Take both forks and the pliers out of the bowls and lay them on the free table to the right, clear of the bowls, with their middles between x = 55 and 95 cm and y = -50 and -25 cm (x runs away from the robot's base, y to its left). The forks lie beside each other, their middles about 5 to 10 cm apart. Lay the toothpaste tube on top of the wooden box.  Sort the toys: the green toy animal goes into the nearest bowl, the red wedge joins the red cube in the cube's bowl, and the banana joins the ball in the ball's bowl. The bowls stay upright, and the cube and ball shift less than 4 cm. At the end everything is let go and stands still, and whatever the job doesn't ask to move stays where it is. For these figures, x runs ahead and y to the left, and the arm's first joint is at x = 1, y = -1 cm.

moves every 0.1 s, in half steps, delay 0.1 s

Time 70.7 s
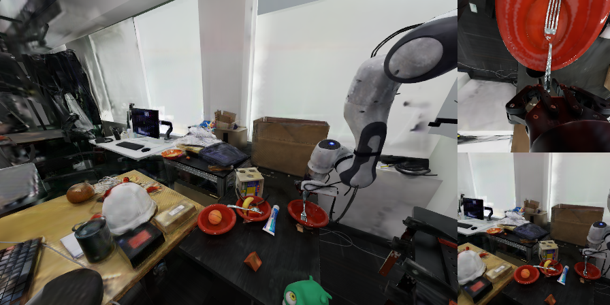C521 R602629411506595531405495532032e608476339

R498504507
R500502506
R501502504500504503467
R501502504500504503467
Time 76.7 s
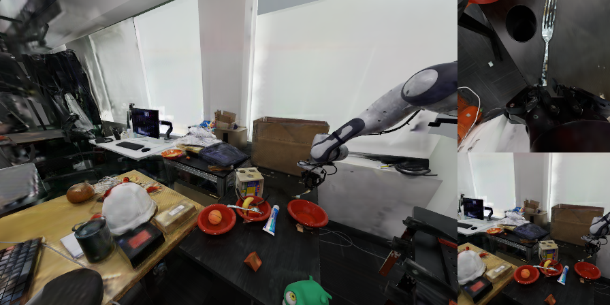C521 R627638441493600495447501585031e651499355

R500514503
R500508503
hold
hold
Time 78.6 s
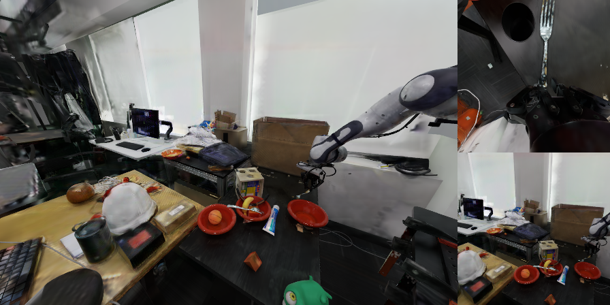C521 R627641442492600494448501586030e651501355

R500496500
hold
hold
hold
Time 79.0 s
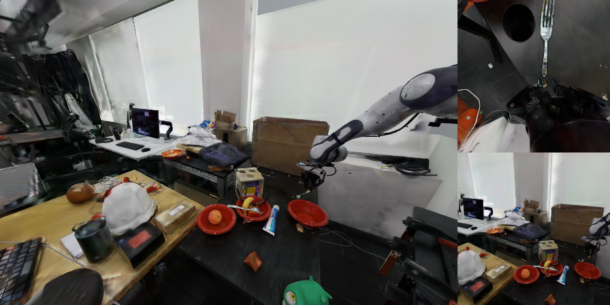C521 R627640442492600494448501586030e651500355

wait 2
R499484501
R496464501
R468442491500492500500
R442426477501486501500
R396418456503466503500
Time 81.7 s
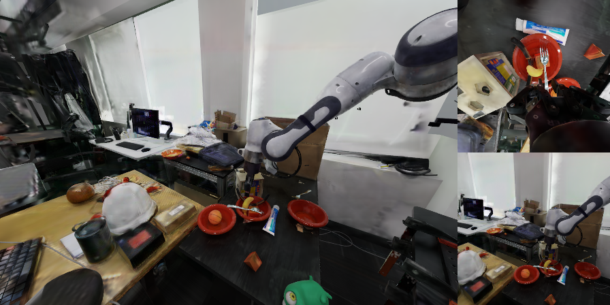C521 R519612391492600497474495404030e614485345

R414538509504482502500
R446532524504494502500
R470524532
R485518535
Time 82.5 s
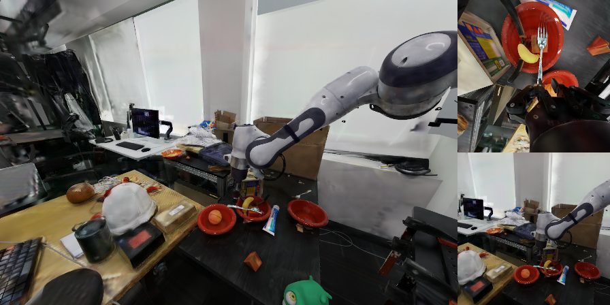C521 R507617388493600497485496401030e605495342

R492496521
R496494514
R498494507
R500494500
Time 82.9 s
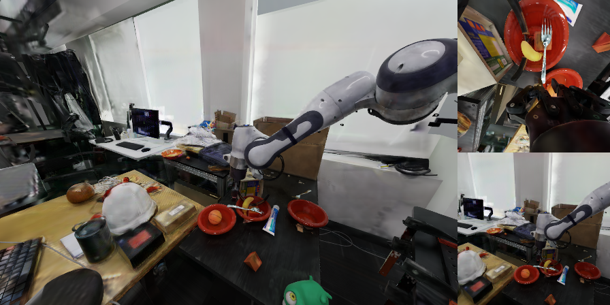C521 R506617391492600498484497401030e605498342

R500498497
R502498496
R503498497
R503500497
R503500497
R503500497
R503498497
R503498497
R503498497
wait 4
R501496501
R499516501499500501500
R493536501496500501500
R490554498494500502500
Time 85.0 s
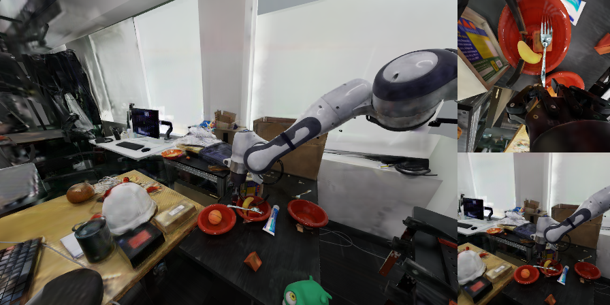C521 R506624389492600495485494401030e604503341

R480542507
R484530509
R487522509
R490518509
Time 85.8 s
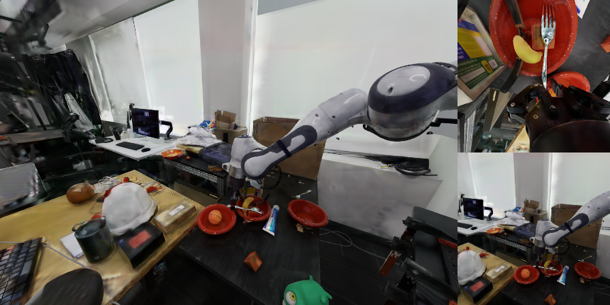C521 R504629389491599494484493401022e602509339

R495504510501502501482
R498500507501500501486
R501500504500500500486
R503500500500500500486
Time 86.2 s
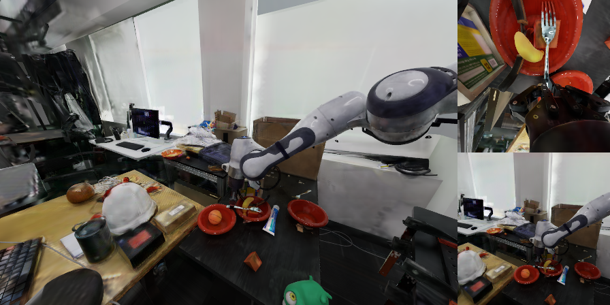C521 R503630390490599495484493402014e601511339

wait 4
R501494499
R499488501
R497482503
R496474504
R497462505
R498448507
R505436506e506438510
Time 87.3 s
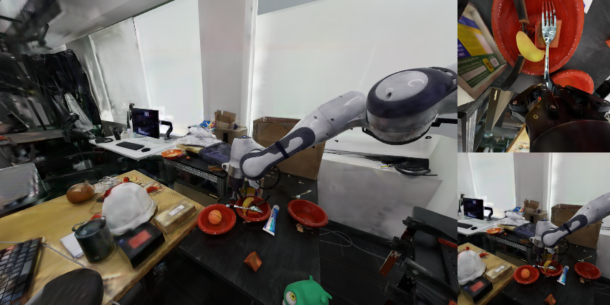C521 R503629391490599495484494402014e601510339

R514430501e513424515
R519442497
R522458494
R519472491
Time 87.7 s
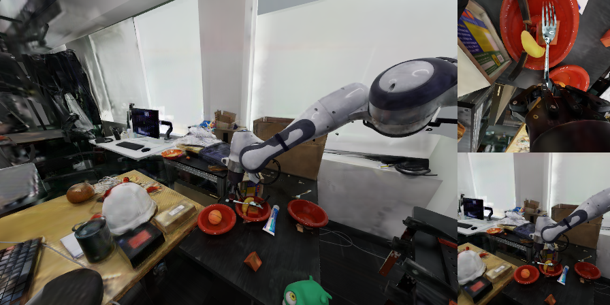C521 R502623393489599495483494402014e601506339

R518482490
R515484492
R512482492
R509482495
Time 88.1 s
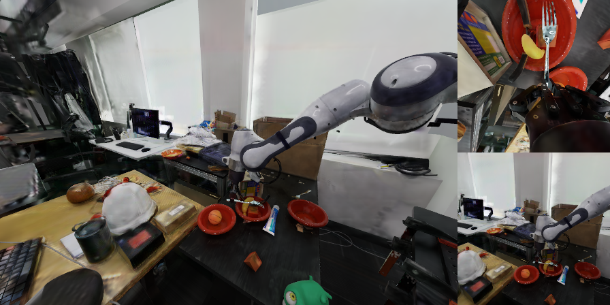C521 R504622392490599495484494402014e602503340

R506488492
R503496492
R501502492
R498506494
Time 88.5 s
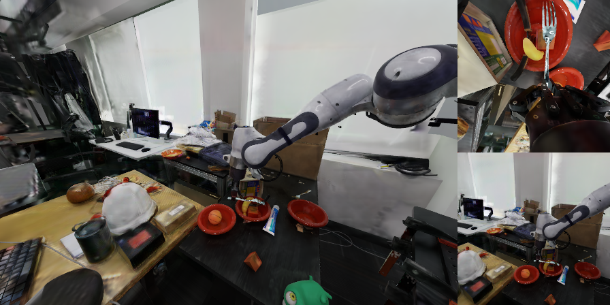C521 R505619392490599495484493401014e603500341

R496506498
R496502501
R496500504
R496500504
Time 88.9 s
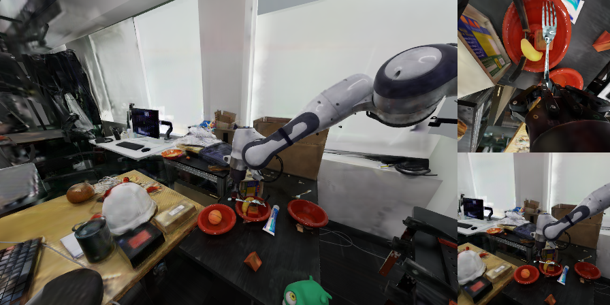C521 R505620391490599495484493402014e603500341

R496500504
R496500504
R496500504
R496500504
R497502503
R497502503
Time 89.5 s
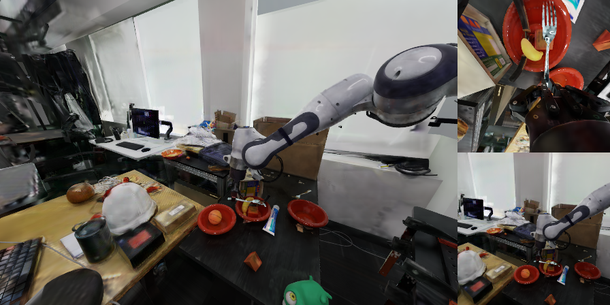C521 R505619391490599495484493402014e603500341

R497504500
R497504500
R499504499
R499504499
R500504500
R500504500
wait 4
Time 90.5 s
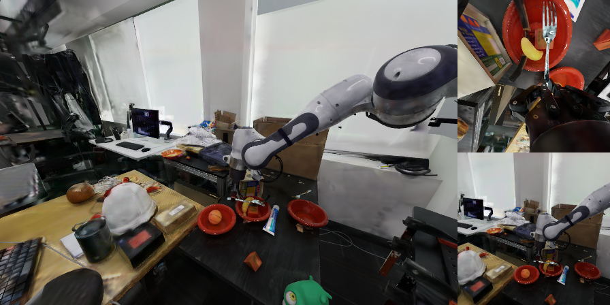C521 R505620391490599495483493402014e603500341

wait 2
R514480501
R527462500500498497490
R559440509502492496490
R589420512502486493490
R636424521502474490490
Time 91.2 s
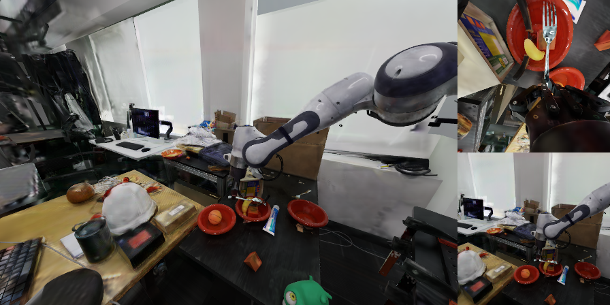C521 R506617394490599496484495401014e605498342

R674434527502462487490
R701460533502454485490
R710480535503450482490
R706500537501448480490
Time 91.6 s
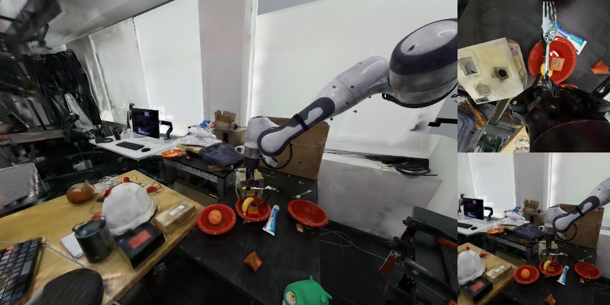C521 R527611403496600498499498400014e616487347

R696512540500446482490
R682524552500446482490
R675532564500448482490e553488512
R662544578498448483490e539514514
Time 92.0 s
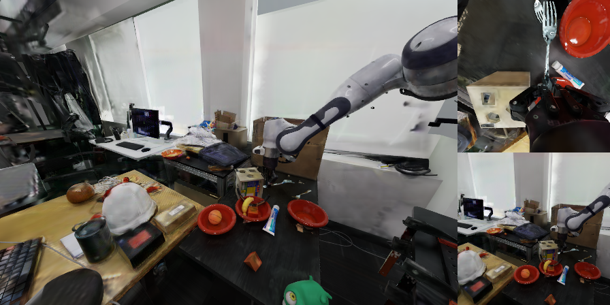C521 R555614413505600499522498403014e628484351

R649554587498450483490
R624570598497456487490
R603590604498464491490
R573604588498476494490
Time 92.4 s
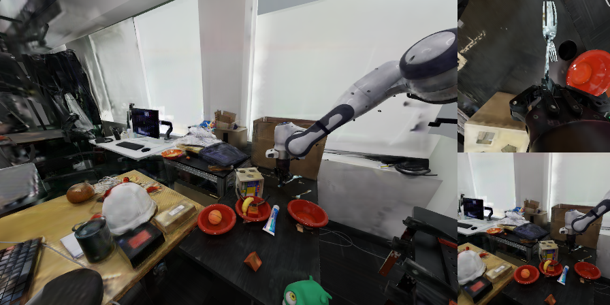C521 R578621426515599501543494410014e633488353

R551614570499484499490
R527600546499490501490
R514582531500492500490
R503550521500494500490
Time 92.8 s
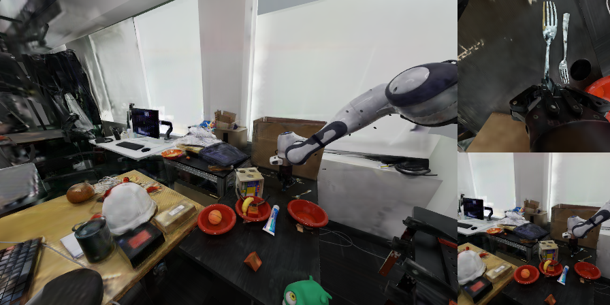C521 R587636435516599501548493413014e633504354

R498524515
R498506513501494499515
R499498508501494499515
R502498506500496500515
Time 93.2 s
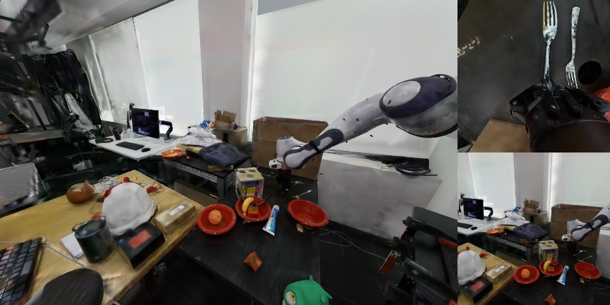C521 R587641437516599501549493413018e632510353

R505500503499496499507
R506500500
hold
hold
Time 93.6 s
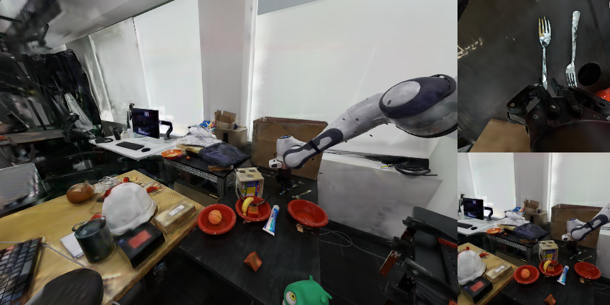C521 R587640437516599501550493414029e632511353

hold
hold
hold
hold
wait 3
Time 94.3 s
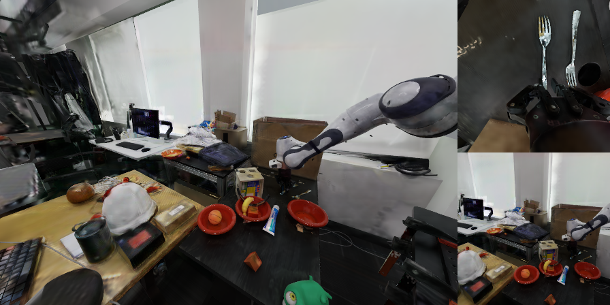C521 R587640437516599501551493414029e631511353

hold
R496480496
R492458491
R477426462501502504500
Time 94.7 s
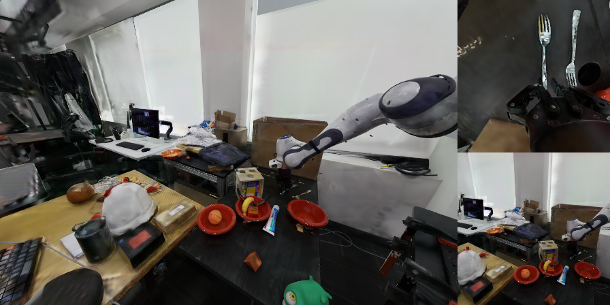C521 R587640437516599501551493414029e632509353

R464398433501504510500
R441384392503510519500
R431378358504514526500
R415390340504518529510
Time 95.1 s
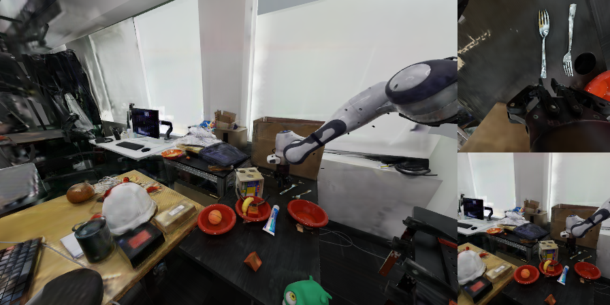C521 R579630433510599503550498413029e633499353

R404404331503520527510
R386424344504522523513
R368438363506522522505
R355456391507520517505
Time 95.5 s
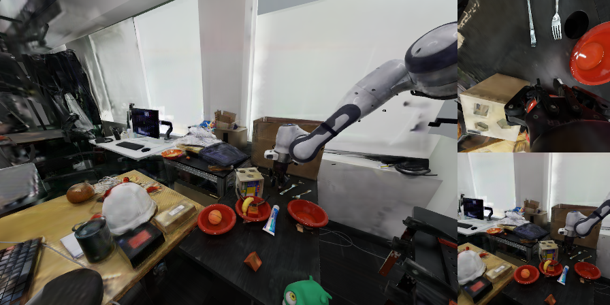C521 R561620414497600504541505409042e633483352

R345468416509520516500e421474471
R359480441508516512500e419494472
R375488461507514507500
R406494479505510503500
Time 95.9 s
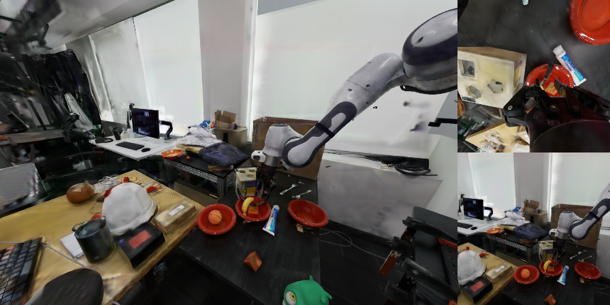C521 R539616401490599507534510406045e623480348

R427502490504508504500
R459508496503508503500
R482510500501508501500
R494508502500506500500
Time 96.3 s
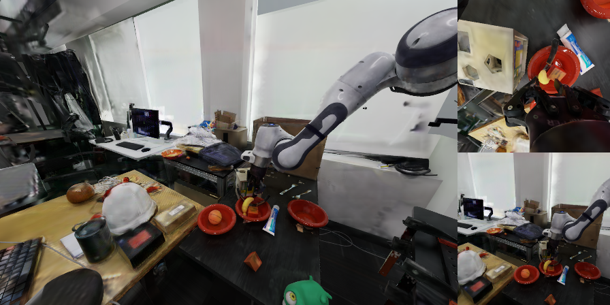C521 R528616398489599509532512406045e616482346

R497504500
R496500498
R496500496
R496498496
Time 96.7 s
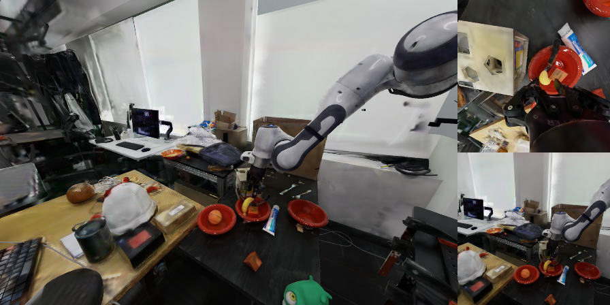C521 R528617399489599509531512406045e616483346

R496498496
hold
hold
hold
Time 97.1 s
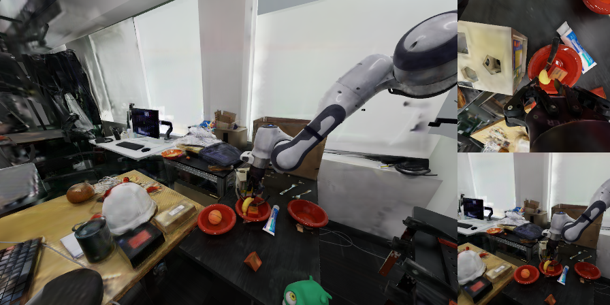C521 R527617398489599509529512405045e615483346

hold
hold
R501516501504496507500
R501534501508494515500
R498552504507494517500
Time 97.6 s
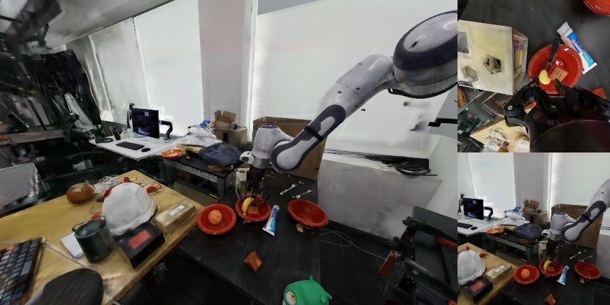C521 R527617399488599510530513406045e615484346

R498566504506494519500
R497560503503496513500
R491550508504498510500
R488534511504498507500
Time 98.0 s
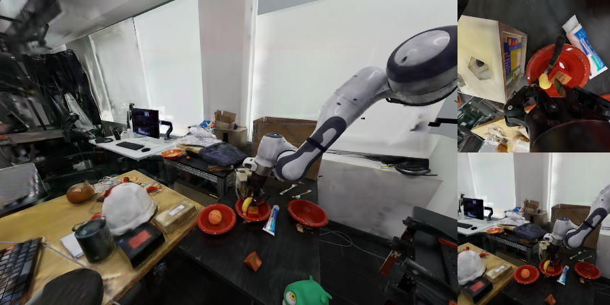C521 R527625398483598511531516406045e616489347

R486524515502498506500
R489514512504498504500
R491508511504498504500
R494504508504496504500
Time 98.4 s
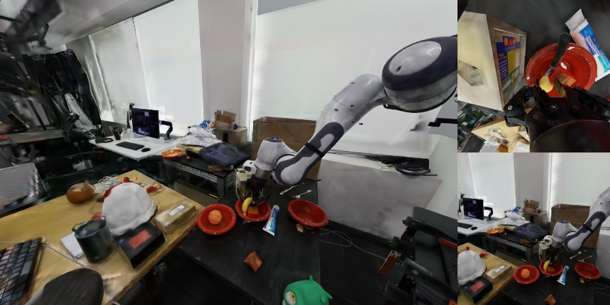C521 R526629399482598511530517406045e615493347

R494504508503496503500
R495504507503496503460
R495504507503496503460
R496504504503496503460
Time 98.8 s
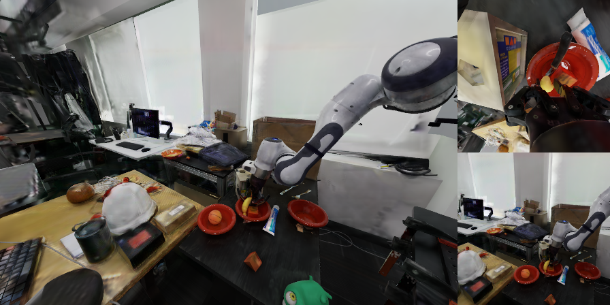C521 R526629399481598512530517406037e615493347

R497504503503496503468
R499504501501498501473
R500504500500498500474
R501504499500500500474
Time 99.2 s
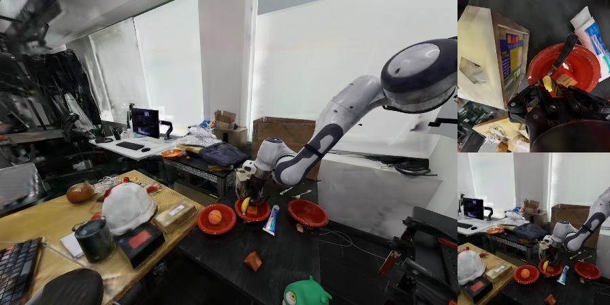C521 R525629400480597513532519407026e615494347

R501504499
R501504499
R501504499
R503504497
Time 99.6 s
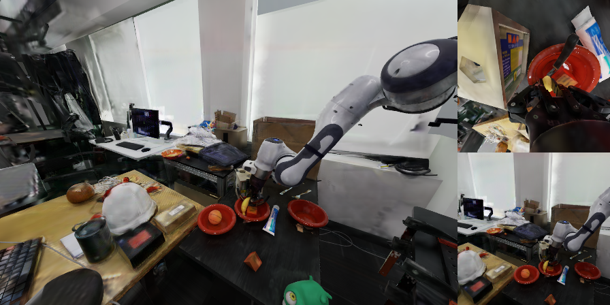C521 R525629400479597513532519407026e615493347

R503496497
R504490499
R504482499
R506474498
R507458499497502500490
R507442499496502501490
R506426498493504504490
R508416491488506508490
R514432485488504505490
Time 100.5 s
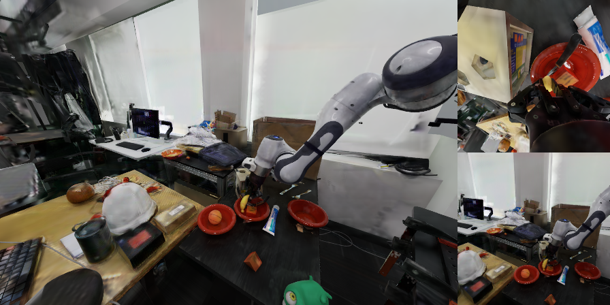C521 R524625402477596513530520407025e616492347

R518450481490502501490
R520466477492500497490
R516474475492500497490
R513476475493500495490
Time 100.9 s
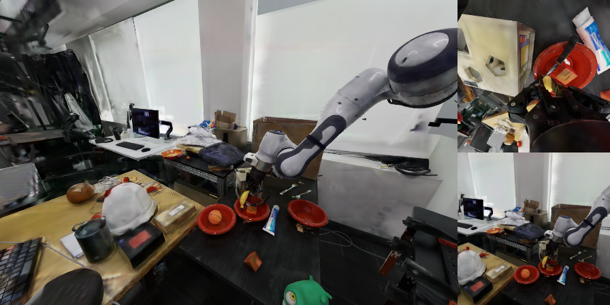C521 R524620403475596512529519406025e619489348

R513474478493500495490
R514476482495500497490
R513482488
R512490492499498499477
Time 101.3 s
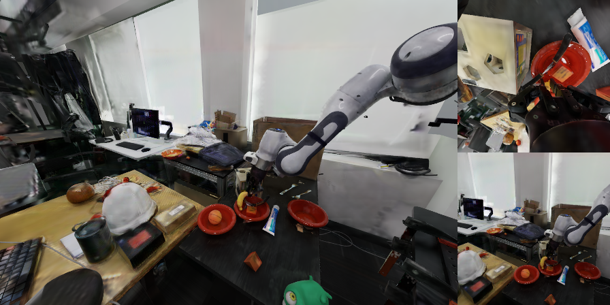C521 R525618401476597510529517406018e619487348

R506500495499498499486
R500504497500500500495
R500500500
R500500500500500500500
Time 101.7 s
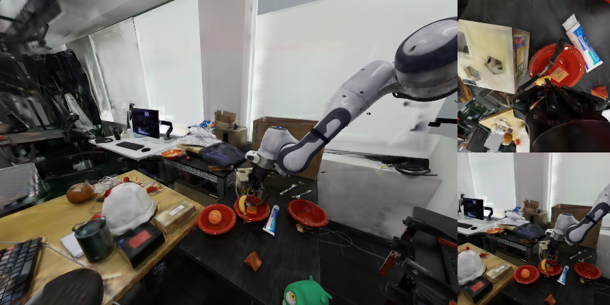C521 R527617399477597509529515406000e621484348

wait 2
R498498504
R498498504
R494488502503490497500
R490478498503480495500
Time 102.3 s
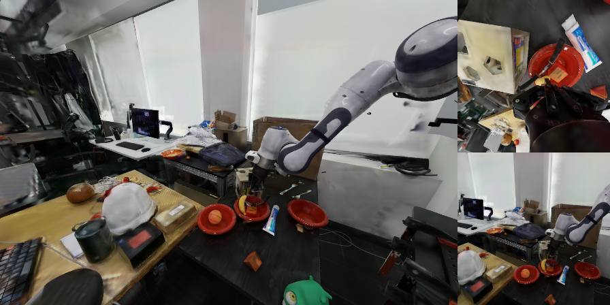C521 R527617399477597509530515406000e621484348

R485474498505458488522
R480472499507440481522
R471480510509424476540
R462490518510416475534
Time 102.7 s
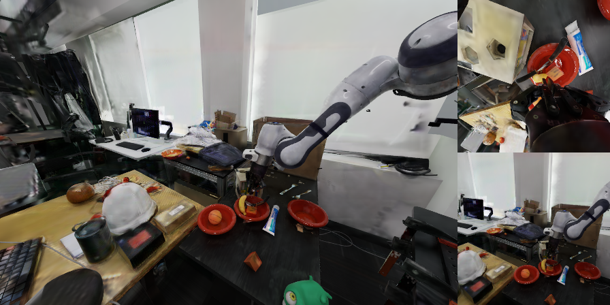C521 R525613397482598505551514415016e621483348

R457504524509420476528
R454520527507426481520
R455536524504444486511
R458544522503460492500
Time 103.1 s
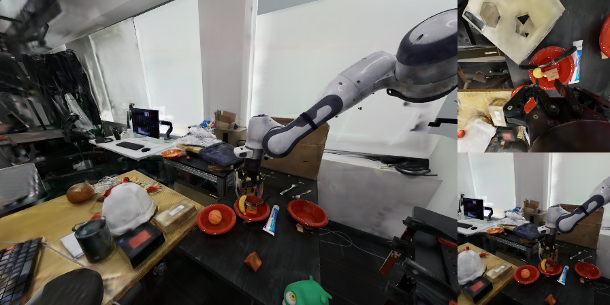C521 R522608397493600502582507443047e617484347

R469544522504478496500
R477538523504488499500
R484530525504496499500
R489524523
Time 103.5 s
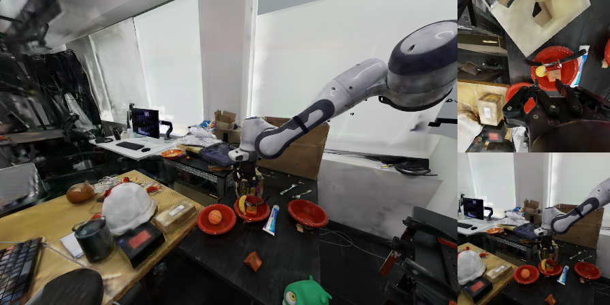C521 R518611397496600501589504454049e613489346

R490522522
R490522519
R489520515
R491514514
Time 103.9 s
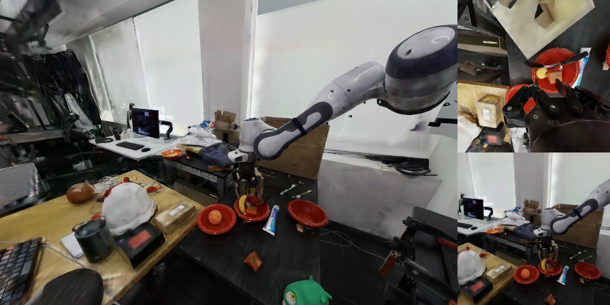C521 R518613398497600502589504455049e612491346

R494504511
R497498508
R498494504
R501494501
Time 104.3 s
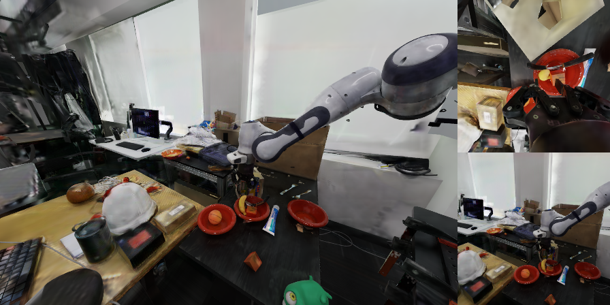C521 R517615400496600503589505454049e611494345

R503496497
R503498497
R504498496
R504498496
R504498496
R504498496
R504498496
R503498497
R503496497
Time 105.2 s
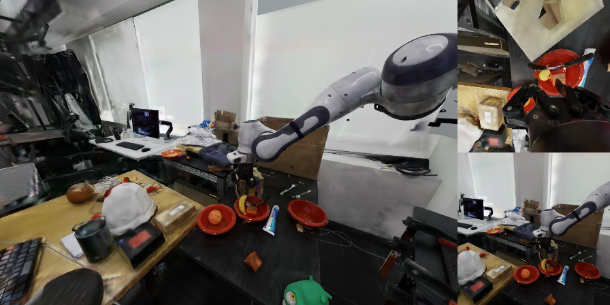C521 R517614400496600503589505454049e611494345

R503496500
R503496500
R503496500
R503496500
R503496500
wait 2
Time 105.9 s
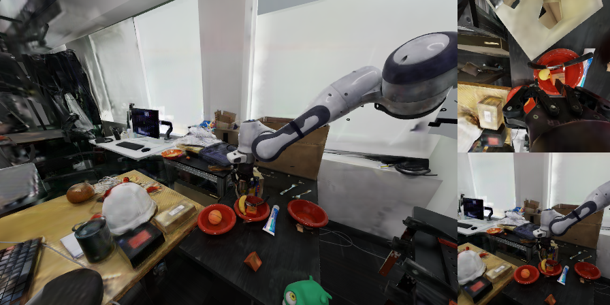C521 R517614399496600503589505455049e611494345

hold
hold
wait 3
R500520503
R501538501500498500500
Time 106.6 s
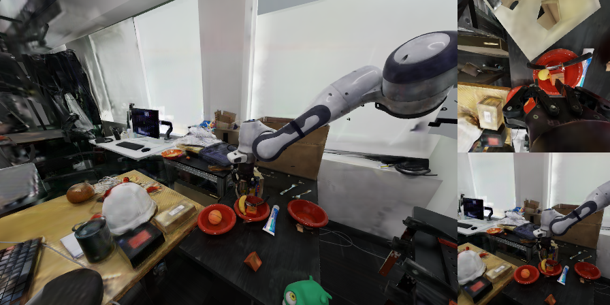C521 R517614399496600503589504454049e611494345

R498556504
R491568505
R484572506
R477572510501496504500
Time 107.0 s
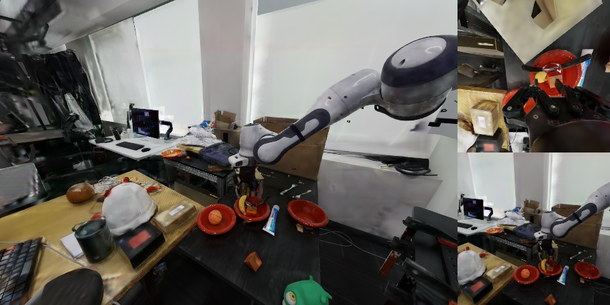C521 R520619399498600502589502454049e611496345

R477564513502496506500
R476556516502496506500
R478548517502496506500
R479540516502494506500
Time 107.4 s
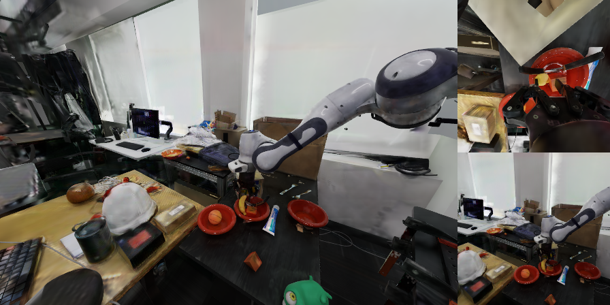C521 R519625398498600502588503453049e609501345

R481532514502494506500
R482526513501494504500
R482522513503494503500
R484520512503494503500
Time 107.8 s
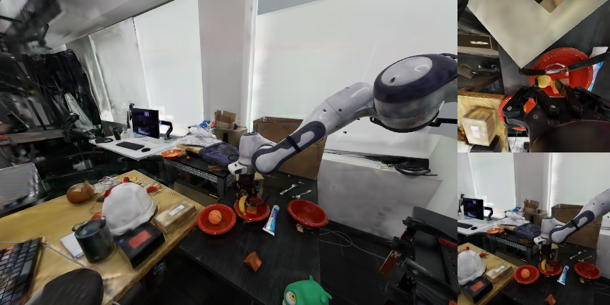C521 R519627399498600502588503453049e609503344

R485520510503494503460
R487520509501494504460
R489518512501496504460
R491512514503498503464
